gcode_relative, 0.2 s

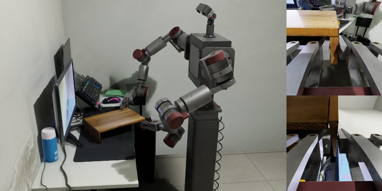R 452 -105 72, 31 95 -3, 1 3 100, 12. L 337 28 41, 46 -85 -26, -88 -47 0, 13. Camera 520 1773 856, -10 -93 -34, -99 11 0

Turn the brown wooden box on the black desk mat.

T1 G91 G1 X0.2 Y0.0 Z1.1 A0.1 B0.2 C-0.1 S0.0
T2 G91 G1 X0.0 Y0.0 Z0.0 A0.0 B0.0 C0.0 S0.0
